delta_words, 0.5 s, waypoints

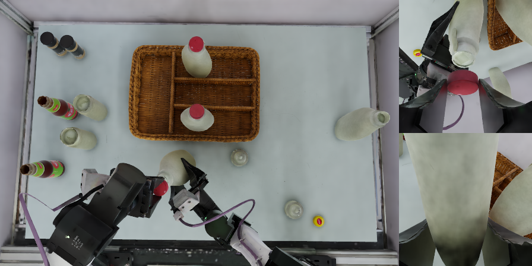R -64 890 -3, -66 -2 75, 71 -34 62, 45. L -101 728 -49, 18 95 25, 18 -28 94, 37. Camera 1008, 0 99 11, 100 0 0

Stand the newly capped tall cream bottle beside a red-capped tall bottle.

R down 1 near 1 tipaway 0 close 16 L down 19 away 8 cw 1 close 11
